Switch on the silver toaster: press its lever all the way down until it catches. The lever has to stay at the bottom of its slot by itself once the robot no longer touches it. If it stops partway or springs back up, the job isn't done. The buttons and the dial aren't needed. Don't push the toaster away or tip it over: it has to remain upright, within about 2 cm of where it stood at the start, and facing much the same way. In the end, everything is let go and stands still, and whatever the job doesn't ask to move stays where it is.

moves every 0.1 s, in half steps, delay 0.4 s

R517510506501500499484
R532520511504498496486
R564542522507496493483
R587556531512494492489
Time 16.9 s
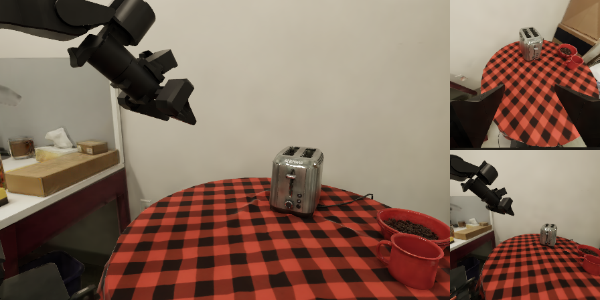C514 R478518380552565555573500432086

R601564540513494491479
R602564545513494491493
R602564550512494489478
R601562553513494488493
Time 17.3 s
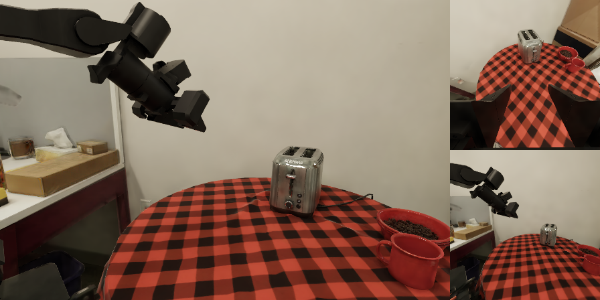C514 R490525384553560559574500433049

R601558559513494488478
R600556563515494489492
R595552570515494489479
R592552573515494489493
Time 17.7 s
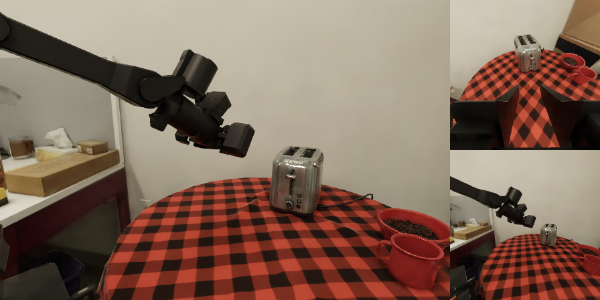C514 R511539393555551566576501435022

R585544574512496489500
R575538575512496489500
R557528564509496492500
R543520552509496495500
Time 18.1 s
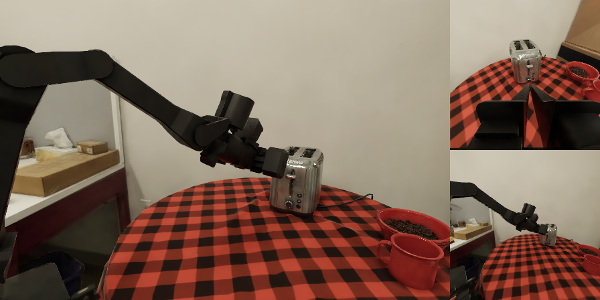C514 R530551407556540573579501439000

R526512533506498497500
R512506519
R505500506
hold
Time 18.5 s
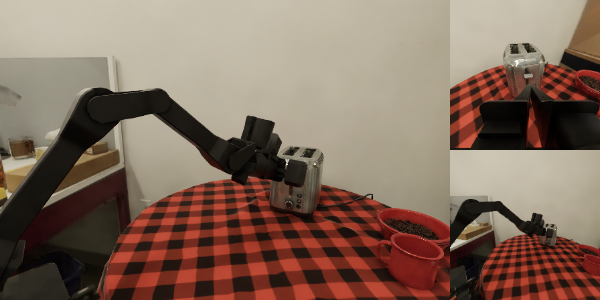C514 R543558420556533576581501441000

hold
hold
hold
hold
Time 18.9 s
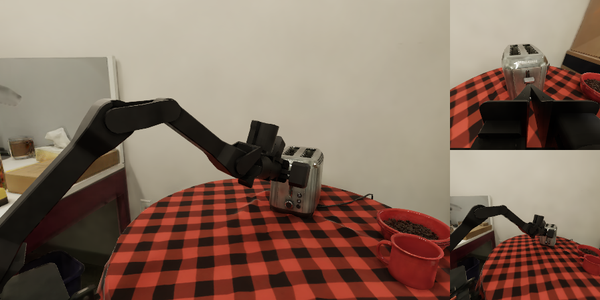C514 R544559422555531577581501441000

R507500510
R515502519
R524502532
R530506541
R530510541
R526508533
R516516523
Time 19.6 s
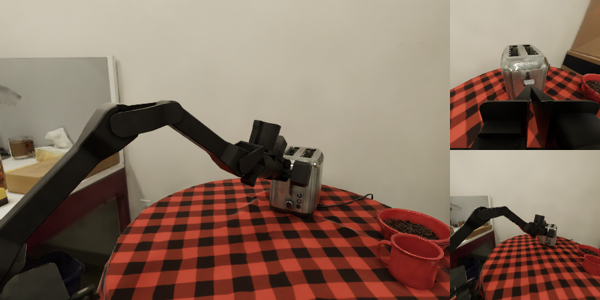C514 R548560427555531577581501441000

R509520516
R504526507
R500526503
R499532501
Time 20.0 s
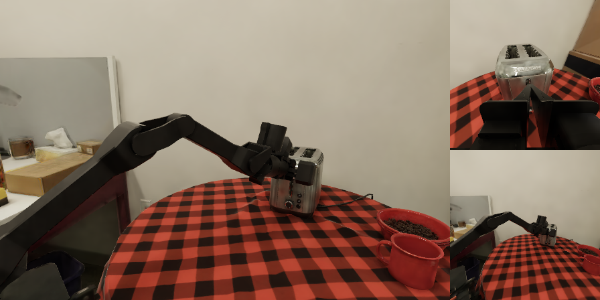C514 R552562433555531577581501442000

R499546499
R499550499
R499550499
R499548499
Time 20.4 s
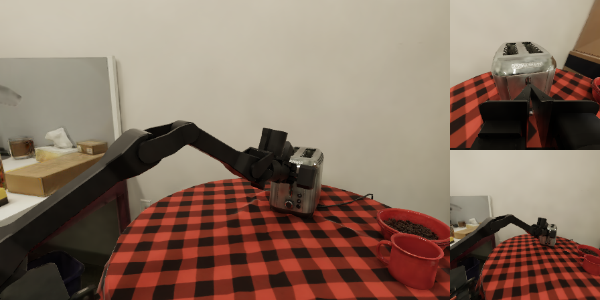C514 R552566433556530577581501441000

R499546499
R499540499
R497538500
R499538499
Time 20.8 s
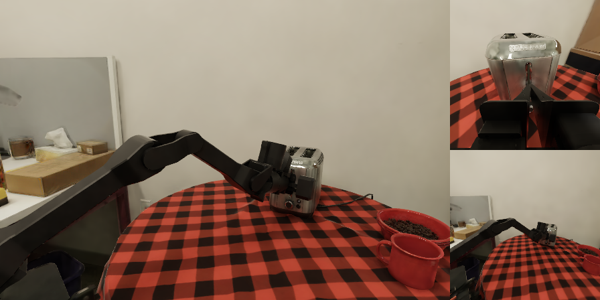C514 R552574433556530578581501442000

R497536497
R497534497
R497534497
R497536497
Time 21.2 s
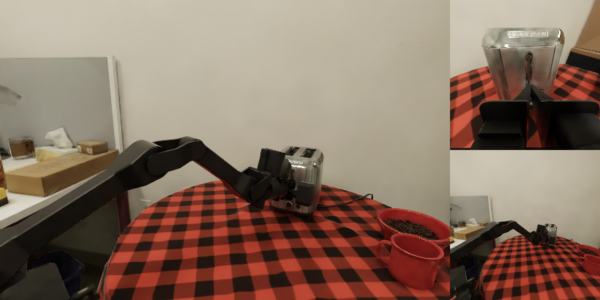C514 R553578434556529578581500442000

R497536497
R497530497
R497528497
R497526497
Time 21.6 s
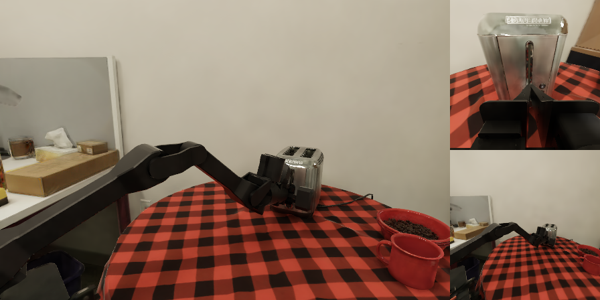C514 R553580434556528578581500442000

R496526496
R494524497
R496528496
R496524498
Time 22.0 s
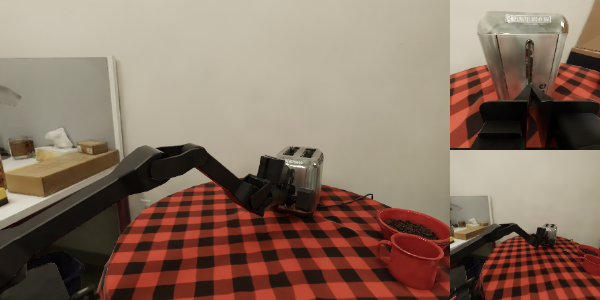C514 R553580434556527578581500442000

R496526496
R496508496
R495492494
R489478488
R486468483
R478456468500500500520
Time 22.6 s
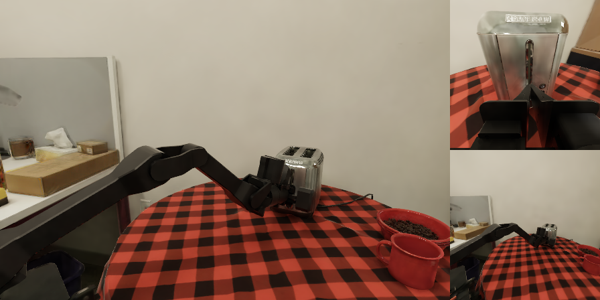C514 R553580434556527578581500442000

R469450455500500497520
R459458445500500500540
R457462442500498500527
R462466448500498500540
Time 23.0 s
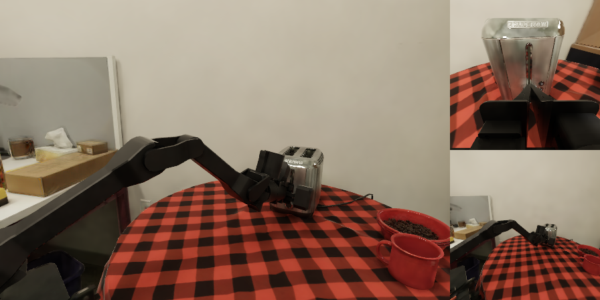C514 R550576430556532577581501441004

R469472455500500500529
R478482471500500500525
R486488485501500499506
R495492494
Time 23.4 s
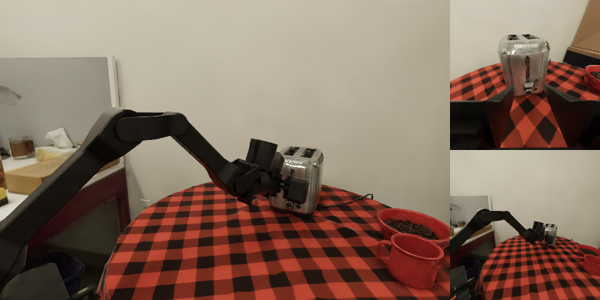C514 R542567419555531577581502441061

R499496499
hold
hold
hold
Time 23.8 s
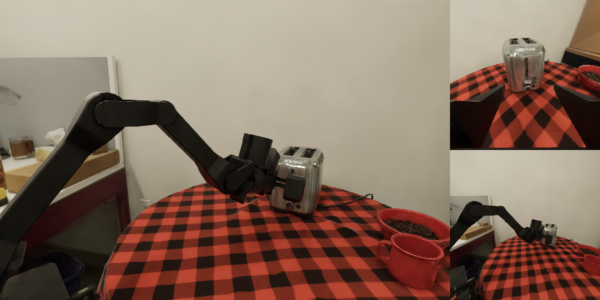C514 R539565415556531577581501441086

hold
hold
hold
hold
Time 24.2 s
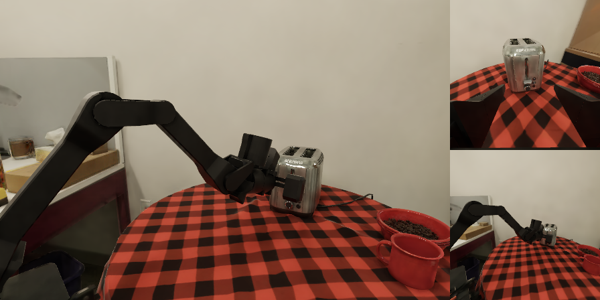C514 R539565415556531577581501441086

hold
hold
hold
hold
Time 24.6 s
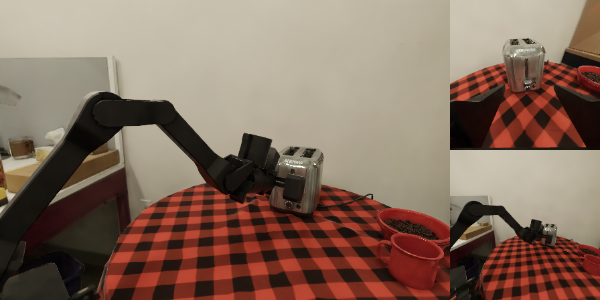C514 R539565415556531577581501441086

hold
hold
hold
hold
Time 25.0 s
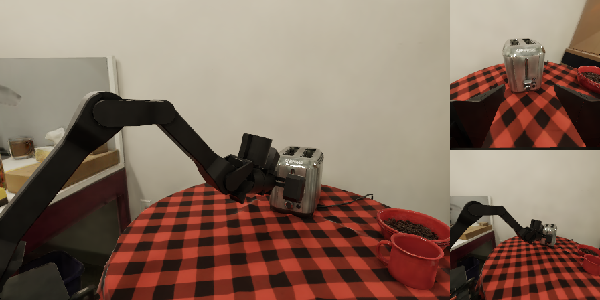C514 R539565415556531577581501441086

done
